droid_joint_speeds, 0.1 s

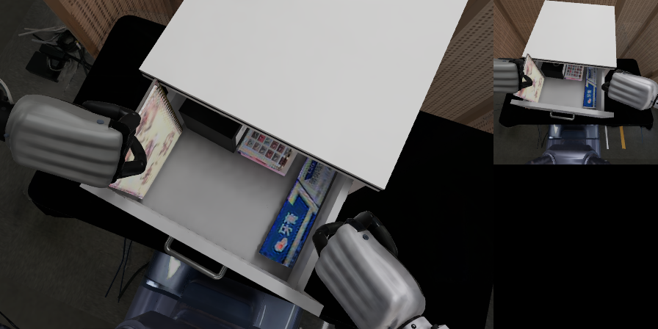R joints 33 24 43 -96 -135 73 46, 325 -190 590, 31 -27 -91, 33 93 -16, 68, tips -10 89 127, -20 144 143, -21 85 84, -35 80 71, -51 87 61. L joints -60 -28 -67 -49 1 -96 98, 347 150 620, 49 -3 -87, -13 -99 -4, 7, tips -16 106 102, -6 118 133, 6 84 83, 22 84 71, 39 90 64. Camera 267 -44 1050, 22 8 -97, 35 -94 0

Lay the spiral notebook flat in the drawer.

[0.23, 0.12, -1.09, -0.10, 0.32, 0.55, -0.38, 0.11, -0.003, -0.016, 0.014, 0.004, 0.023, -0.001, 0.000, 0.000, 0.000, 0.000, 0.000, 0.000, 0.000, 0.000, 0.000, 0.00, 0.00, 0.00, 0.00, 0.00, 0.00, 0.00, 1.00, 0.000, 0.000, 0.000, 0.000, 0.000, 0.000, 0.000, 0.000, 0.000, 0.000, 0.000, 0.000, 0.000, 0.000, 0.000]
